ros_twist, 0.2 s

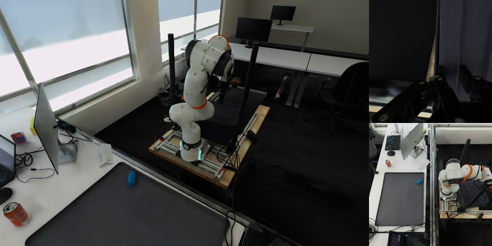R 423 17 240, -3 -1 -100, -97 -26 3, 25. Camera -782 -523 951, 66 48 -58, 59 -81 0

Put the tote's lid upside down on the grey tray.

twist: {linear: {x: 0.013, y: -0.008, z: 0.037}, angular: {x: 0.03, y: -0.13, z: 0.01}}
gripper: {position: 0.000}
